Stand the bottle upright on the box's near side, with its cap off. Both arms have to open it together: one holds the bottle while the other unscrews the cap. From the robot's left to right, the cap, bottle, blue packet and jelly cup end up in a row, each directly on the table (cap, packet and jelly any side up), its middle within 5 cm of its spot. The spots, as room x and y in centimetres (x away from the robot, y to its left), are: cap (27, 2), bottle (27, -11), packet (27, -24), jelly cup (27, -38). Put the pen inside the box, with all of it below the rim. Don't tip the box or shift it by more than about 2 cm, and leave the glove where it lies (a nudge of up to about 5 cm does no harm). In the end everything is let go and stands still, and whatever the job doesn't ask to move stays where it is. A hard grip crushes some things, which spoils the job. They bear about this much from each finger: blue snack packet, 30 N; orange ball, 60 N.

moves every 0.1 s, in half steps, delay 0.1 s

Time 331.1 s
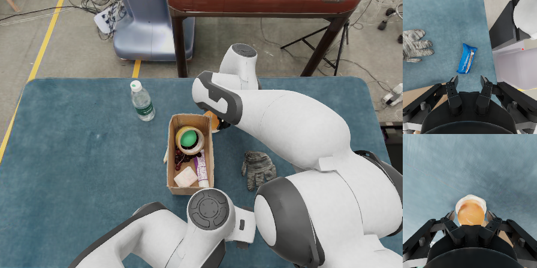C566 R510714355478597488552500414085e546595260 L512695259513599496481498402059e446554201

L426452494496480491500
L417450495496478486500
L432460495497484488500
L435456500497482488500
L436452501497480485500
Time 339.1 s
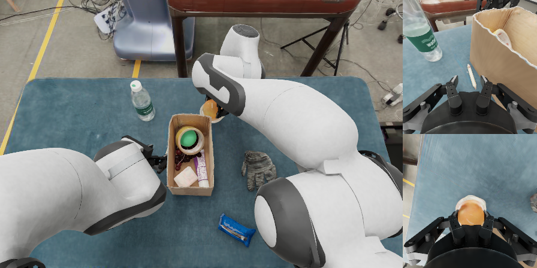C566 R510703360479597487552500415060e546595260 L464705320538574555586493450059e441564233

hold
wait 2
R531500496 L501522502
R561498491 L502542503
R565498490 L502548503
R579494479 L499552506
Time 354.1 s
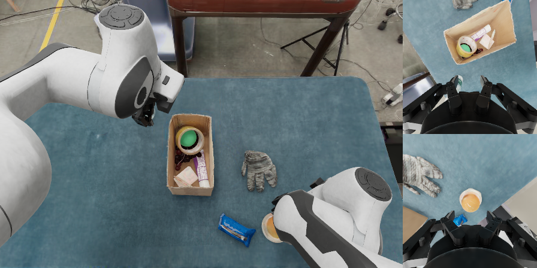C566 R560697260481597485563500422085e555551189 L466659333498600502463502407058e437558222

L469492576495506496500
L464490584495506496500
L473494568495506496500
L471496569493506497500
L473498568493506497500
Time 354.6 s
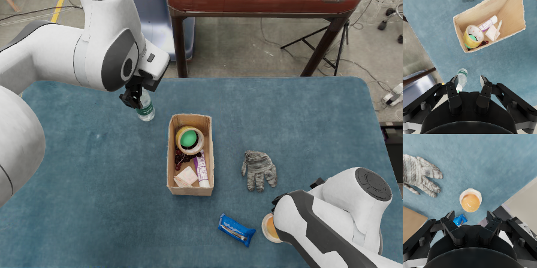C566 R560697260481597485563500422085e555551189 L458656345499600502463502407058e436562230

L476498569493506497500
L476498566495506496500
L483500554496508498500
L486506545496508498500
L491508537494508499500
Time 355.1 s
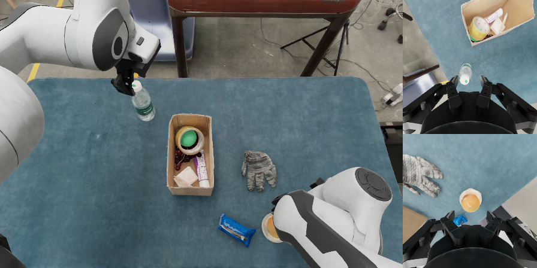C566 R560697260481597485563500422085e555551189 L452655354499600502463502407058e435566237

L493510533494506499500
L494510530494506499500
L493510529496508498500
L492510527496508498500
L492510527496508498500
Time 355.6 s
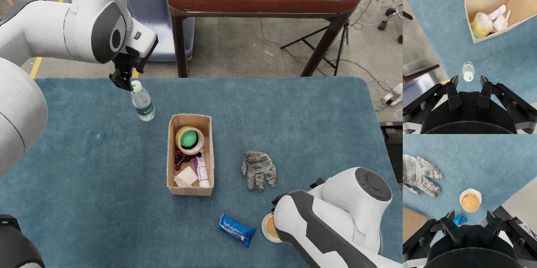C566 R560697260481597485563500422085e555551189 L450656359499600502463501407058e434569240

L494508523494506499500
L498506518494506499500
L502506513494506499500
L502504511496508498500
L503504508496508498500
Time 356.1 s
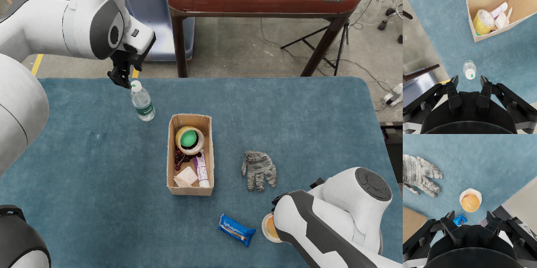C566 R560697260481597485563500422085e555551189 L449656360499600501463501407058e434571242

L503504508497506499500
L503504505
L505502504
L506500501
L504498499
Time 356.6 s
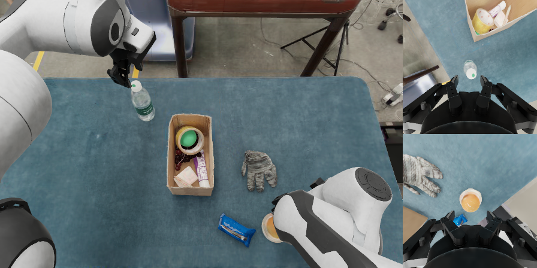C566 R560697260481597485563500422085e555551189 L449657362499600500460499408058e434572244

L503498498
L503498498
L502500496
L502500496
hold
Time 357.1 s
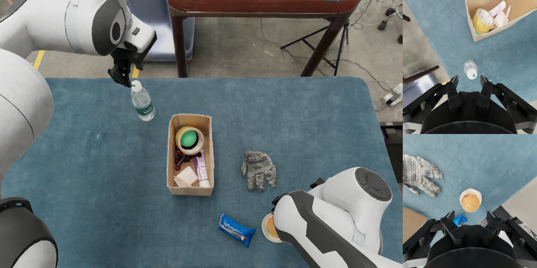C566 R560697260481597485563500422085e555551189 L449657362499600500460499408058e434573244

hold
hold
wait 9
R483496499494506506500 L496522491
R465494497488512515500 L493544486
R440490496480520525500 L494554487
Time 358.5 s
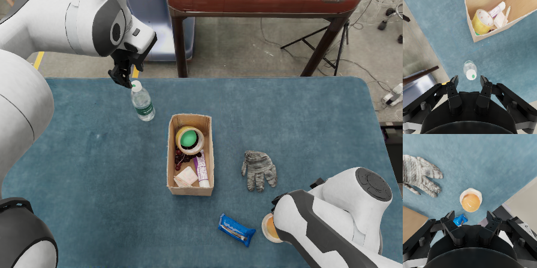C566 R559697260479597485561501421085e555551189 L449658361499600499460499408058e434572244

R424486497475526531500 L494554494
R418484504474528536500 L497536502
R415484506472530538500 L500518507
R416486507473530539500 L501506512
R416488507474530541500 L501502512
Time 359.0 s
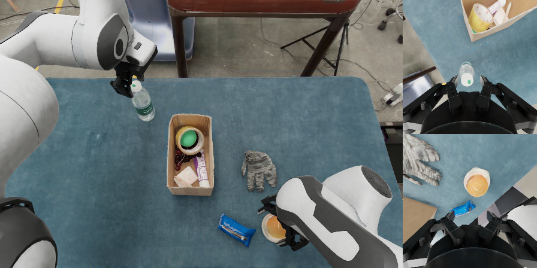C566 R546694258458588480547503412085e556551191 L449665358499600497460497408058e434572244

R413488507475528543500 L501502512
R413486507477528544500 L501502512
R413486507479526545500 L499502510
R415486508482526545500 L499502506
R415486508485526546500 L499502503502500499460
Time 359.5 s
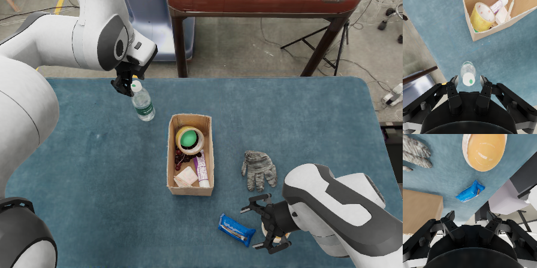C566 R530691257433572482528502404085e557552197 L449665360499600499460499408058e434572244

R416486507488526547500 L498502501500500500460
R417486505488526547500 L498502501499500498460
R416486500489526545500 L498500501499500498460
R425488499491522542500 L498500501499500498464
R434488498495518537500 L500500500500500500469
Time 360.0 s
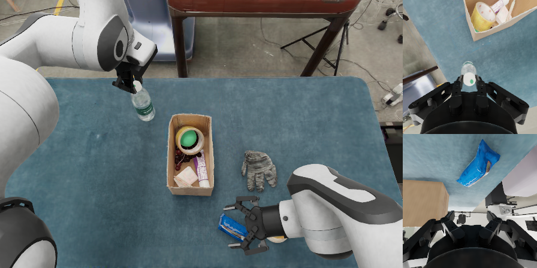C566 R515689258414550493508501400085e557553205 L449666360500600500461500408031e434572244

R457492500496510527500 L500470500500502500469
R472494502498506518500 L500440500500502500469
R483494504498502511500 L500430500
R488492503499500510500 L502404492
R488492503498498508500 L502388484
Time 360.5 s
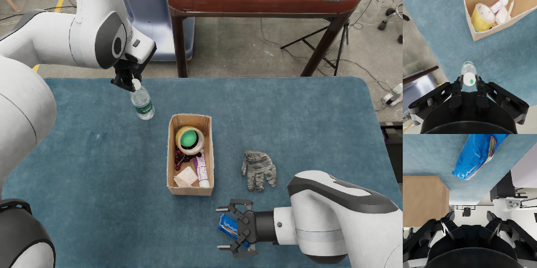C566 R509688258409541499501500400085e558554209 L448662360500600500460500408031e434571243

R488492503498498508500 L503378479
R491494504499498506500 L504396481
R494498506 L505402468
R497500507 L506406455497504499490
R499500506 L507404445
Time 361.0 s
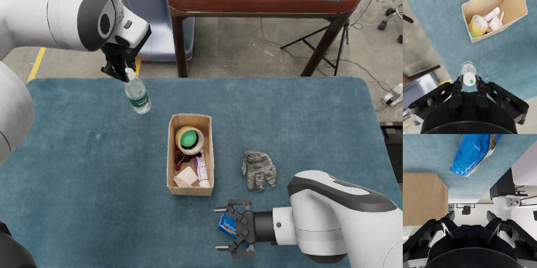C566 R508687258407538498502500400085e558554210 L448646357500600501460501408031e434567238

L506418448
L505426435
L505434417
L505438403
L505446413
